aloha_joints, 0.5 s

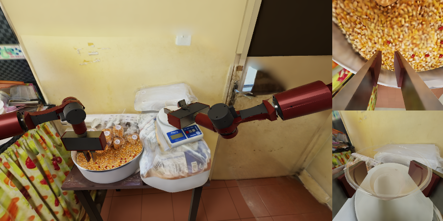R joints 15 89 -32 -88 5 42 120, 693 -33 311, 80 55 -23, 57 -82 0, 70. L joints 4 62 1 -83 -88 88 -55, 577 344 114, -1 0 -100, 0 -100 0, 20. Torso joints 541. Base. Camera 88 -1 697, 84 0 -55, -1 -100 -1
[0.063, 1.081, 0.014, -1.442, -1.528, 1.530, -0.955, 0.22, 0.262, 1.551, -0.560, -1.531, 0.090, 0.742, 2.094, 0.76, 0.541, 0.000, 0.000, 0.000]

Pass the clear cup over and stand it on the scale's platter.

[0.063, 1.081, 0.014, -1.442, -1.528, 1.530, -0.955, 0.22, 0.253, 1.551, -0.560, -1.529, 0.080, 0.748, 2.095, 0.70, 0.541, 0.000, 0.000, 0.000]
